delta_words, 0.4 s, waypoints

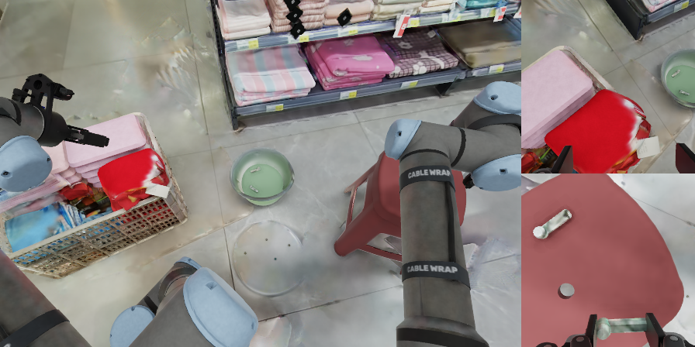R 440 682 368, 0 100 1, -80 1 -60, 46. L -422 567 423, 14 88 46, 96 0 -28, 87. Camera 1171, 0 87 49, 100 0 0

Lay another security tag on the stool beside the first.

R right 50 down 37 near 7 ccw 26 close 40
